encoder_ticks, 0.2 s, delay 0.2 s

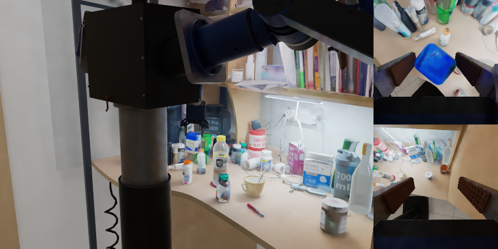R joints 73 -45 -153 -68 -120 -128, 293 -464 573, 54 4 -84, -2 -100 -6, 75. L joints 8 60 -88 113 -84 61, 453 292 235, 27 34 -90, 69 -72 -7, 69. Torso joints 209. Base. Camera -579 -766 616, 66 71 -22, 73 -68 0
2878,1539,305,1275,680,590,75,2142,2726,1044,3333,1091,2739,69,209,0,0,2048

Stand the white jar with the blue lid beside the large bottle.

2878,1539,305,1275,680,590,75,2202,2880,1133,3410,1103,2710,55,209,0,0,2048
